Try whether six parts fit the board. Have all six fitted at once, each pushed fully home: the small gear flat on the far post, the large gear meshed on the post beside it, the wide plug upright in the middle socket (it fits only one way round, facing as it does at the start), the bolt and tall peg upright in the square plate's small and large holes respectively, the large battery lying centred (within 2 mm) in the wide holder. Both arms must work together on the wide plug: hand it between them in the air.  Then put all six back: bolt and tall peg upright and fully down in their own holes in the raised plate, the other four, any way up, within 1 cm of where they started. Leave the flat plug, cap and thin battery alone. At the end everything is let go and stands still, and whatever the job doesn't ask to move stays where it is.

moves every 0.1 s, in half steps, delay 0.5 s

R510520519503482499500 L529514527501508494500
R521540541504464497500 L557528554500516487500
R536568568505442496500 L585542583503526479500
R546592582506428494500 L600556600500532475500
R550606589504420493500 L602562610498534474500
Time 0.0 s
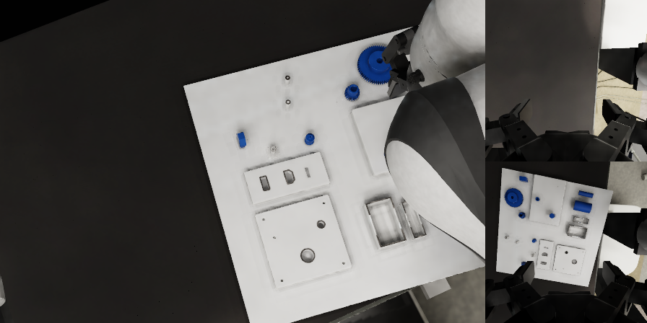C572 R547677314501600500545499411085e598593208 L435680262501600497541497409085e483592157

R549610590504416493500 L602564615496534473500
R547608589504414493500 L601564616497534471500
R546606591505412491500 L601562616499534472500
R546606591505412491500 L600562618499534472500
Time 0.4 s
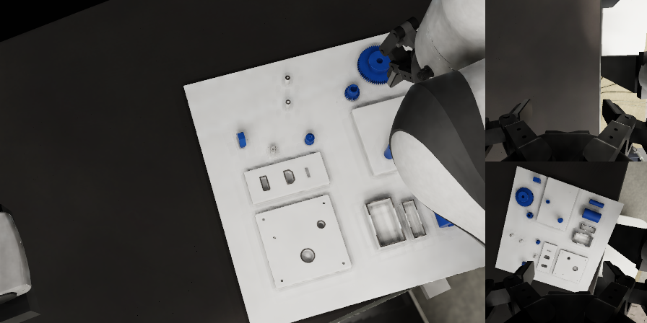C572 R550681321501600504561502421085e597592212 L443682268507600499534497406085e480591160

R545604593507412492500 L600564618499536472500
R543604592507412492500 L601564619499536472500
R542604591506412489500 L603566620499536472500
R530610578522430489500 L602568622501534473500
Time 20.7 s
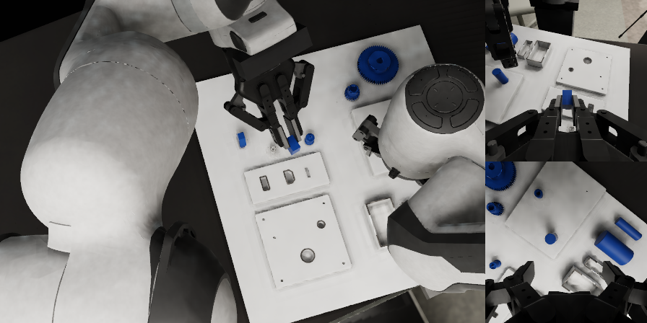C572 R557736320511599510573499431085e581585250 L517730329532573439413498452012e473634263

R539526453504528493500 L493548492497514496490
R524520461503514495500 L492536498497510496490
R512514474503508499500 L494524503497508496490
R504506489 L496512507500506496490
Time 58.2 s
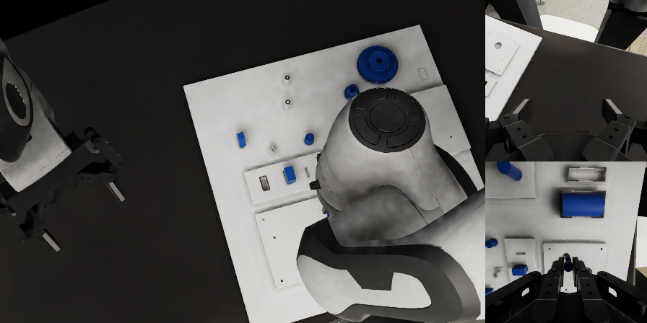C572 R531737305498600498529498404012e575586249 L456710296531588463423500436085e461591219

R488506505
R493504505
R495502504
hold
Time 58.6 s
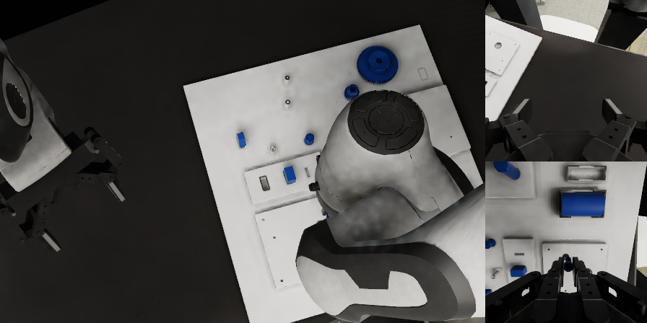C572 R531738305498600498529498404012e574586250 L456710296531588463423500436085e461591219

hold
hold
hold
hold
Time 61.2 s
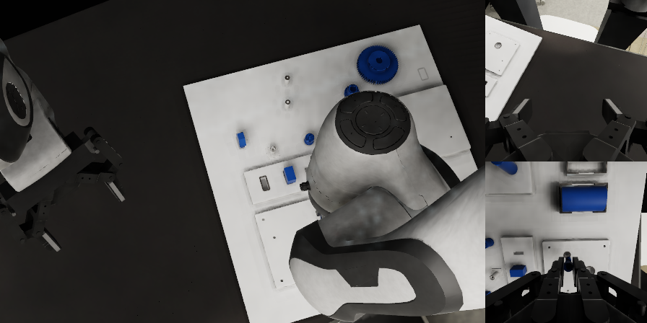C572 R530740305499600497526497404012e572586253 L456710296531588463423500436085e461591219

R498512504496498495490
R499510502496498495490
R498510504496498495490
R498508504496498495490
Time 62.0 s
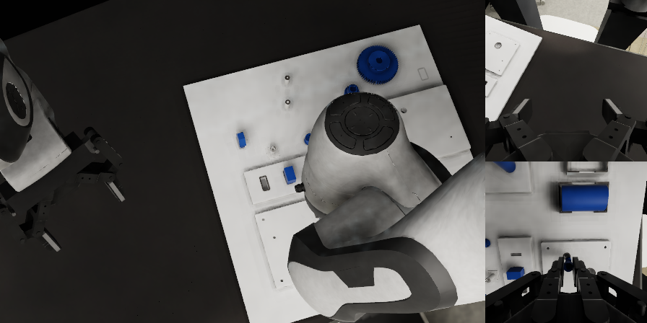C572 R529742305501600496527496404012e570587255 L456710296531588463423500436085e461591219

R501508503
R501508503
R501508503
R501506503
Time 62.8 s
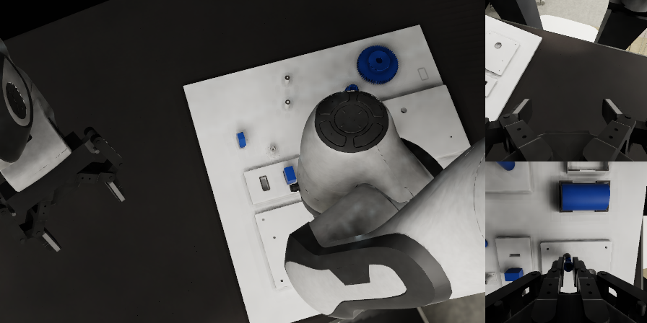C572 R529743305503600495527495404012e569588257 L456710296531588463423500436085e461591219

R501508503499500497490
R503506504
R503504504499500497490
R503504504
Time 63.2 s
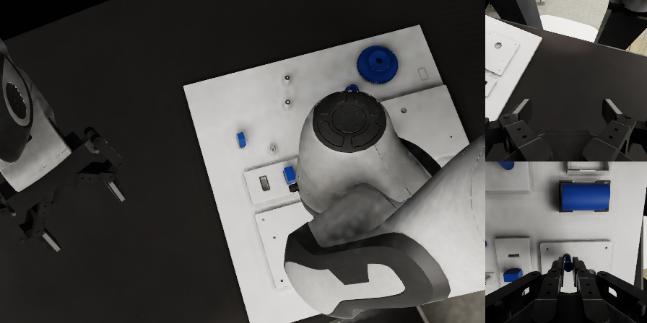C572 R529743305504600495527494404012e569588258 L456710296531588463423500436085e461591219

R503504504
R504504502
R504506502
R502506501
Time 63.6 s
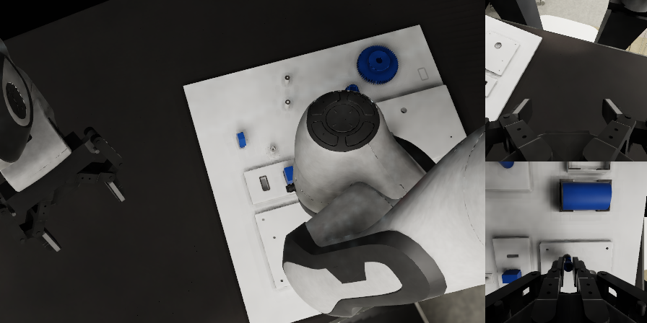C572 R528744305505600494528493404012e568588259 L456710296531588463423500436085e461591219

R500508500
R500506500
R500504500
R500504500
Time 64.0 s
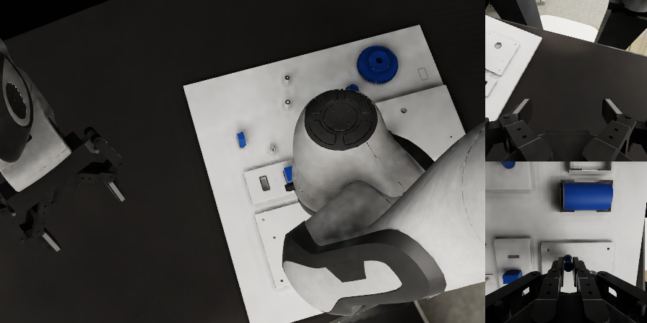C572 R529744306506600494528493404012e568588259 L456710296531588463423500436085e461591219

R500504500505500503490
R500504500506500506490
R500506500510500507490
R501508498512500511490
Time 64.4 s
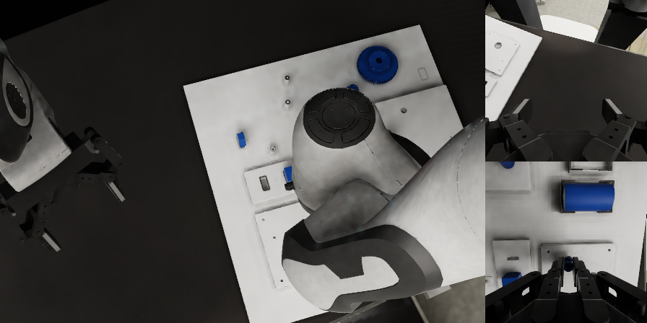C572 R529745306506600494527492404012e567589260 L456710296531588463423500436085e461591219

R501508498516500513490
R501508498512500511490
R501508498510500507490
R501508498508500507490
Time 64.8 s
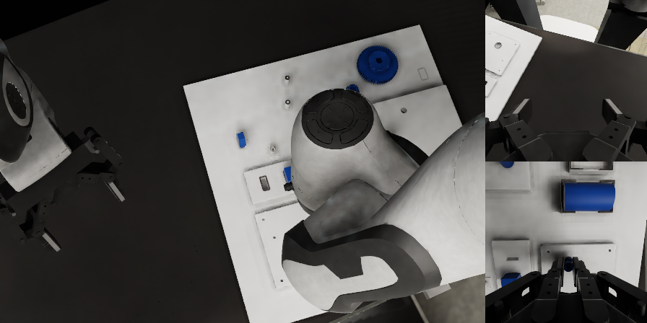C572 R529746306506600494527492404012e567589261 L456710296531588463423500436085e461591219

R501508498506500506490
R501508498504500505490
R500508500504500505490
R500508500504500505490
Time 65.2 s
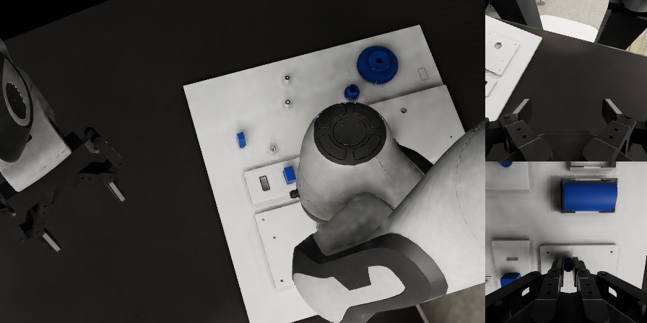C572 R529747306503600498528497404012e567589261 L456710296531588463423500436085e461591219

R501508498504500505490
R500508500504500505490
R500508500504500505490
R500504500504500505490
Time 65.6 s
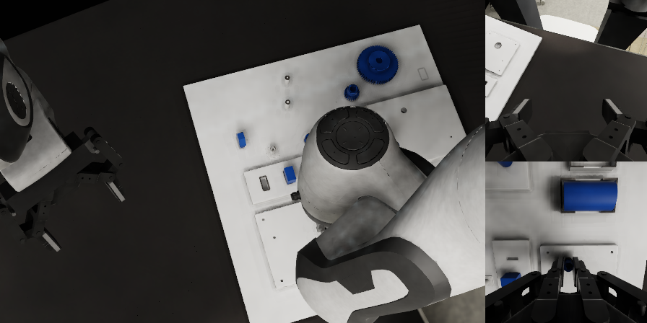C572 R529747306502600499528498404012e567589261 L456710296531588463423500436085e461591219

R500498500504500505490
R500498500504500505525
R500498500504500505525
R500498500504500505525
R500498500504500505516
R501498498503500504508
R504498497
R504498497
hold
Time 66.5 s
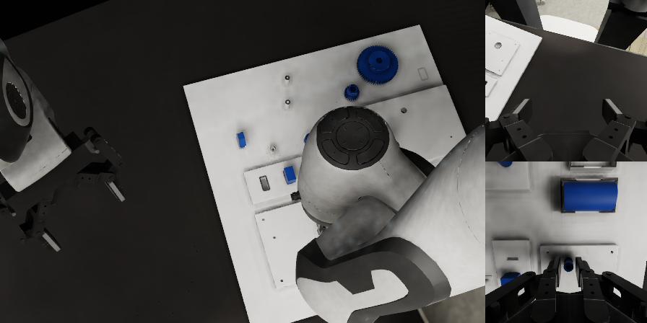C572 R529747306502600499528499404028e567589261 L456710296531588463423500436085e461591219

hold
hold
hold
hold
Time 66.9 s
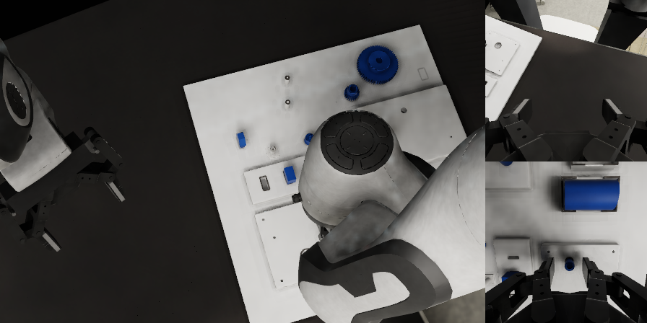C572 R529747306501600500528500404036e567589261 L456710296531588463423500436085e461591219

R498484499
R498474499
R502448501
R507428499
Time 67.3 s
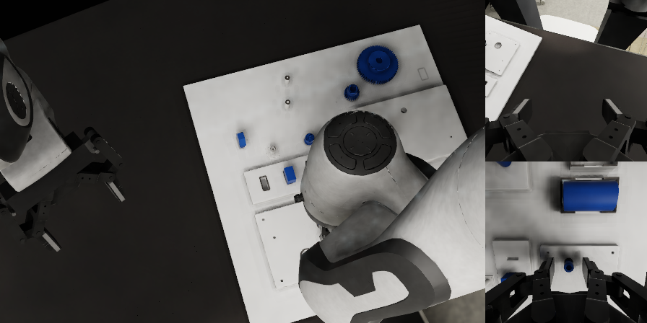C572 R529747306501600500528500404036e567589261 L456710296531588463423500436085e461591219

R525424516499500497515
R542426532499500497515
R550444534499500497512
R565466544
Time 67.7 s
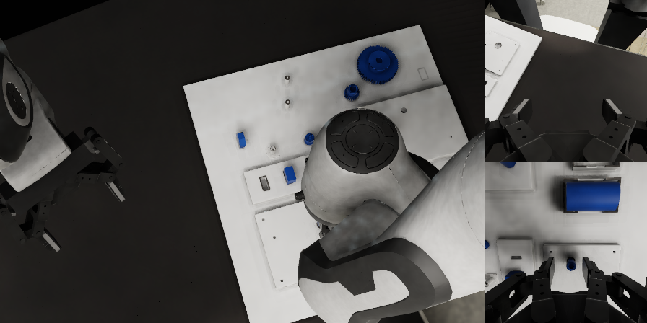C572 R529745307500600501528501404036e569588258 L456710296531588463423500436085e461591219

R570484552
R576494557
R559498546496500495500
R557500554496498495500
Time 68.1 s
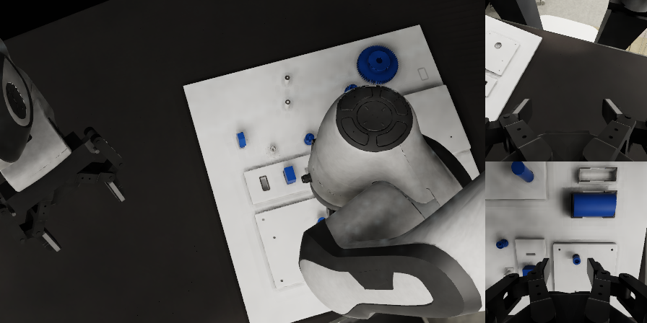C572 R532735311499600502528502404051e575586251 L456710296531588463423500436085e461591219

R558500561496498495500
R561502568496498495500
R551506557495498493500
R546518550495498493500
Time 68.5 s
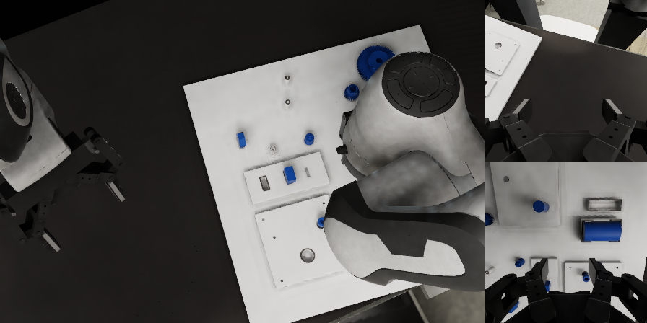C572 R542733318498600502526503404051e579585249 L456710296531588463423500436085e461591219

R536528542495498493500
R527530533495498493500
R520534527494498494500
R511538522496498495500
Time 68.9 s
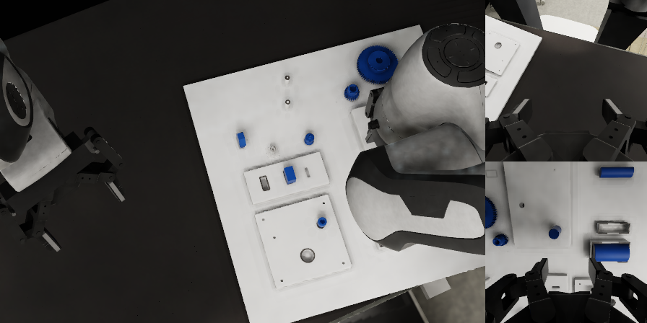C572 R550732326497600503526504404051e580586251 L456710296531588463423500436085e461591219

R506540519
R502538517
R500536516
R498534517
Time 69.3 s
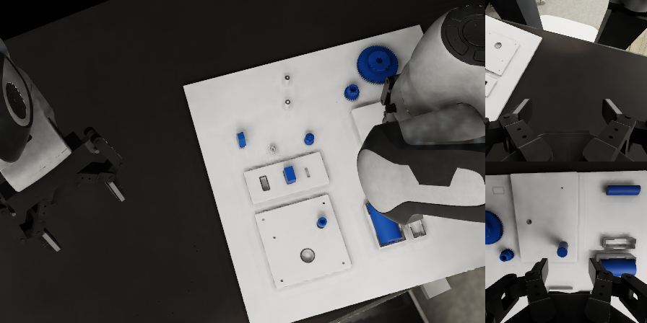C572 R554734329498600502527502404051e579586255 L456710296531588463423500436085e461591219

R498532517
R496532516
R497526514
R495522513
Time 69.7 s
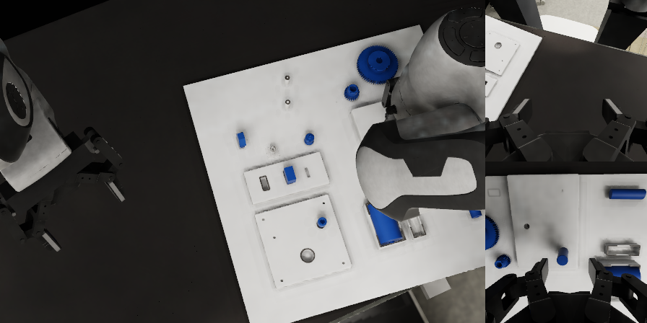C572 R555738329499600501527501404051e577587260 L456710296531588463423500436085e461591219

R493516512
R492512514
R492510514
R492510514
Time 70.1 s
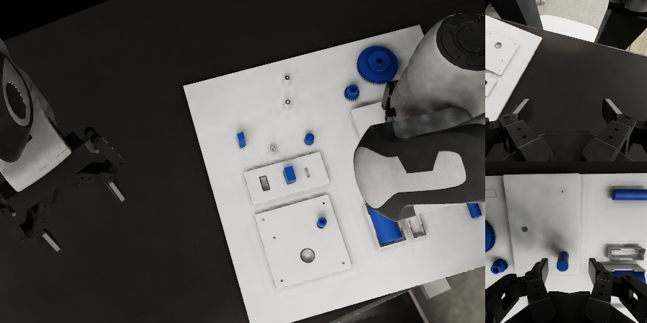C572 R555741330499600501527501404051e575588263 L456710296531588463423500436085e461591219

R494510511
R496510507
R498506504
hold
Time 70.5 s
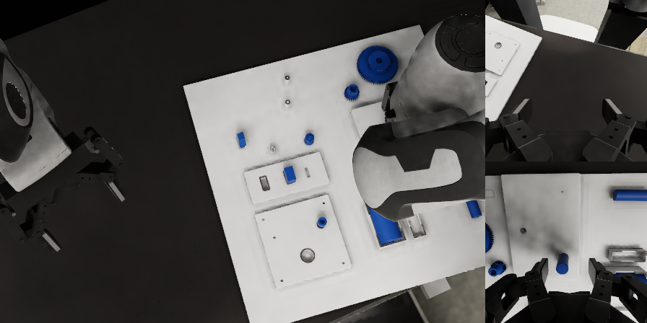C572 R555742330500600501527501404051e575589264 L456710296531588463423500436085e461591219

hold
R503496499
R502496496
R501496498
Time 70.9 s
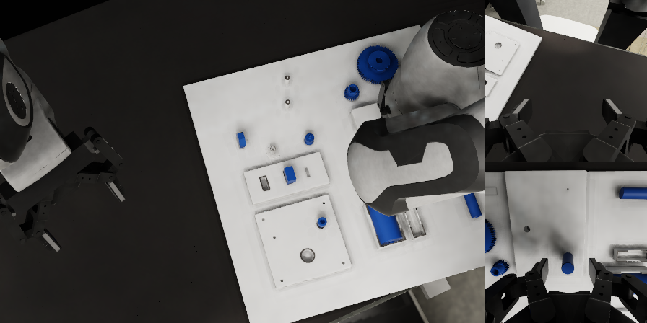C572 R554743331500600500528500404051e574589266 L456710296531588463423500436085e461591219

R499496497
R499496497
R499496497
R499496497
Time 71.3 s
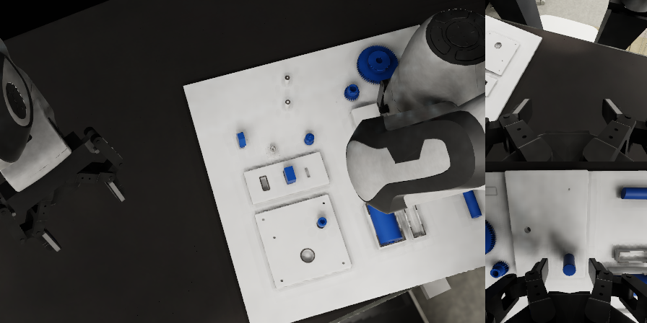C572 R554743332500600500527500404051e573590267 L456710296531588463423500436085e461591219

R499496497
R499496497
R500496496
R502498496
R500498496
R501500494
R501500494
R501500494
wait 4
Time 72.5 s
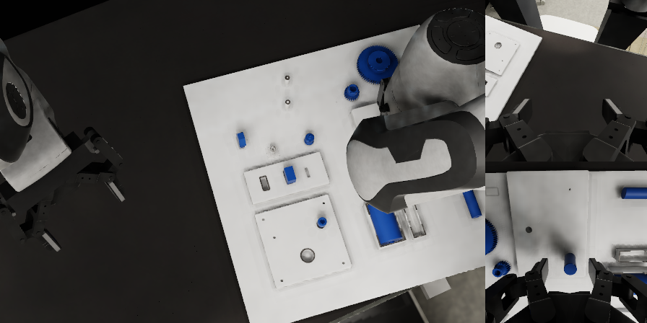C572 R554743332500600501527500404051e573590266 L456710296531588463423500436085e461591219

hold
R500500500500498500460
R500500500500498500460
R500500500500498500460
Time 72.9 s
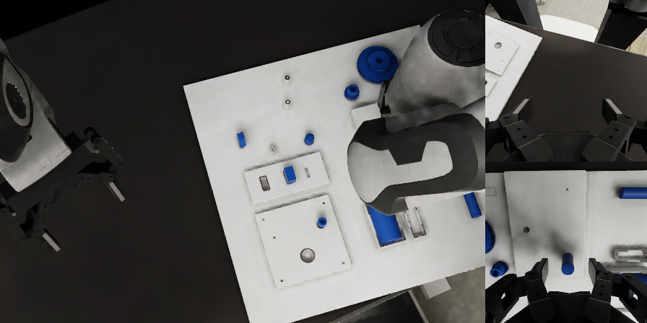C572 R554743331500600500527500404051e574589266 L456710296531588463423500436085e461591219

R502500501500500500460
R502500501500500500469
R502500501500500500478
R502500501500500500485
R502500501500500500485
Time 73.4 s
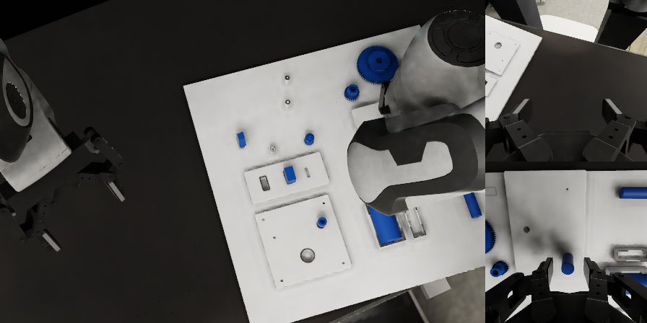C572 R554743331500600500527500404031e574589266 L456710296531588463423500436085e461591219

R502500501500500500485
hold
hold
hold
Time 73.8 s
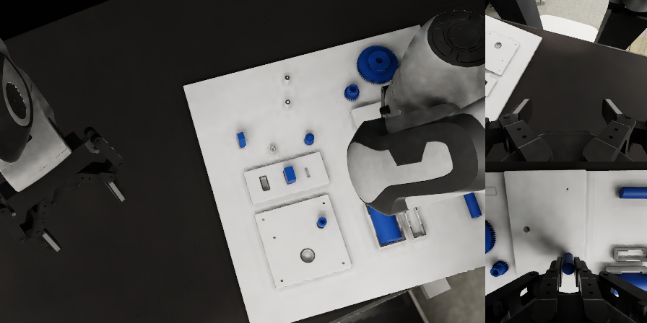C572 R554743331500600500527500404015e574589266 L456710296531588463423500436085e461591219

hold
R502494501
R502488501
R502482501
R502476501
R500472500
R501468498
R494446490
R487428482
R470436459
R454452438
